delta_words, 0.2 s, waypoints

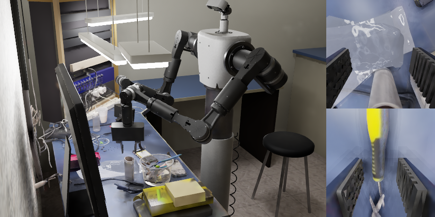R -235 855 1982, -7 100 -7, -72 0 69, 31. L -158 760 1515, 0 98 17, 100 0 0, 54. Camera 875, 0 34 94, 100 0 0

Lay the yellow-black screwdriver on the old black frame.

R down 4 tipright 1 close 1 L right 0 tipaway 0 close 2
